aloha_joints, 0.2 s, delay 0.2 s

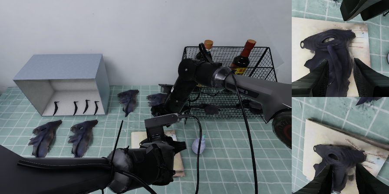R joints 26 120 -95 20 69 1, 340 -34 96, -16 30 -94, 31 -89 -33, 29. L joints -66 103 -60 46 37 -108, 256 -14 92, 54 -11 -84, 8 -98 19, 30. Camera 26 38 561, 69 -2 -72, -2 -100 1
[-1.149, 1.806, -1.049, 0.801, 0.649, -1.877, 0.30, 0.452, 2.089, -1.657, 0.342, 1.204, 0.019, 0.29]

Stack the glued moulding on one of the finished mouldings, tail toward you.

[-1.227, 1.867, -1.206, 0.488, 0.898, -1.629, 0.70, 0.436, 1.692, -1.411, -0.044, 1.128, 0.470, 0.70]
